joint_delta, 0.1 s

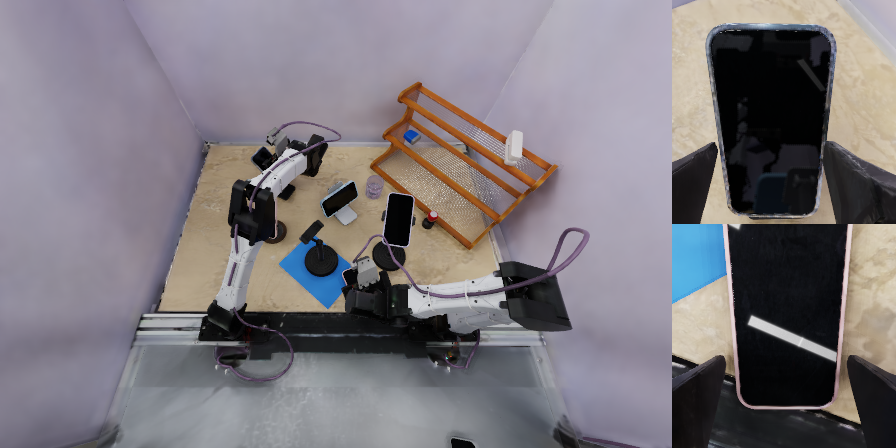R joints 83 76 31 -26 31 55, 86 -84 25, 53 21 -82, 38 -92 1, 89. L joints -25 140 125 -64 -69 -78, 516 227 126, 45 82 -35, 87 -49 -1, 76. Camera -108 12 855, 48 0 -88, 0 -100 1

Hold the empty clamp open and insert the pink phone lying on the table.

R500500500500500500501 L504496500510503521460
